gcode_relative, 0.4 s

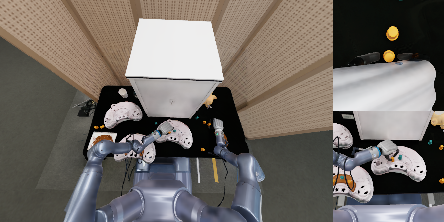R 446 -434 16, 13 32 -94, 93 -36 0, 33, tips 5 100 112, -7 129 139, -14 88 86, -30 82 72, -47 87 67. L 370 -64 49, -22 -26 -94, 76 -65 1, 16, tips -14 108 108, -3 124 138, 8 84 88, 24 83 75, 41 91 65. Camera 222 -24 901, 37 -1 -93, 0 -100 2

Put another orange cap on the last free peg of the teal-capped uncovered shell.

T1 G91 G1 X0.0 Y-1.1 Z-0.5 A0.0 B0.0 C-0.4 S0.0
T1 M100 (thumb) 1.0 2.3 -6.7
T1 M100 (index) 0.1 -7.8 -2.6
T2 G91 G1 X-0.4 Y1.2 Z8.4 A0.4 B0.2 C-0.3 S39.4
T2 M100 (thumb) 0.3 -2.4 5.9
T2 M100 (index) -0.8 7.2 2.0
